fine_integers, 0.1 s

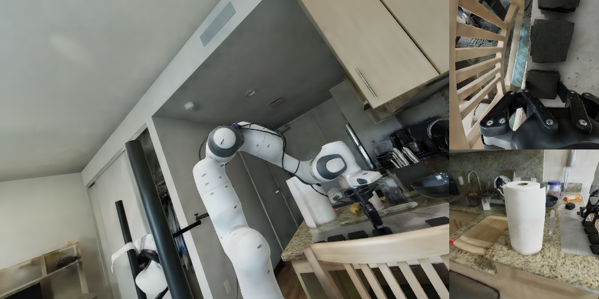R 471 -89 24, 0 1 -100, 75 66 0, 51. Camera -203 -599 346, 41 89 22, 87 -31 -38
47096,-8861,2365,-12949,-28557,-128,5121

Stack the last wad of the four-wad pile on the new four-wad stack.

47349,-8816,2399,-12876,-28624,-82,4083
